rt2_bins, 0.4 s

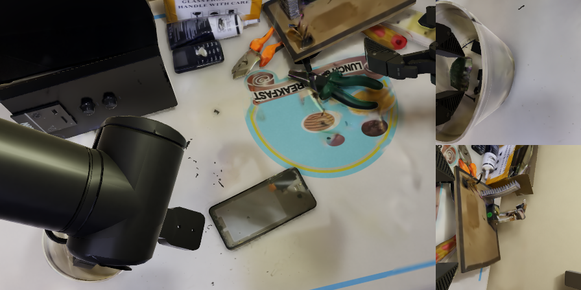R 480 -354 146, 77 19 -60, 24 -97 0, 108. L 307 167 45, 17 37 -91, -90 44 1, 50. Camera 145 4 783, 32 -8 -94, -25 -97 0

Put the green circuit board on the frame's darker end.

0 128 128 128 128 128 128 0 123 115 186 127 127 128 157
